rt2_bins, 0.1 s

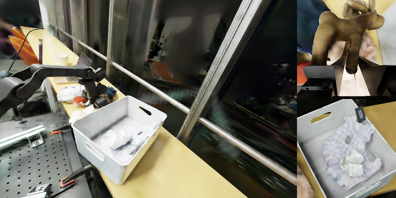R 495 241 77, 32 7 -95, 21 -98 0, 27. Camera 292 -401 545, 61 63 -48, 78 -58 22

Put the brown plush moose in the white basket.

0 128 128 132 128 127 128 255
